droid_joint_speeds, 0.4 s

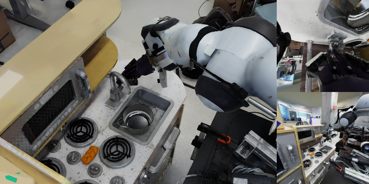R joints -2 75 -32 -75 114 122 -122, 754 -205 85, 65 43 -63, -49 87 7, 22. Camera 275 432 983, 33 -54 -78, -85 -52 0

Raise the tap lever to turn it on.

[-0.03, 0.04, -0.01, 0.07, -0.03, -0.02, 0.04, 0.58]
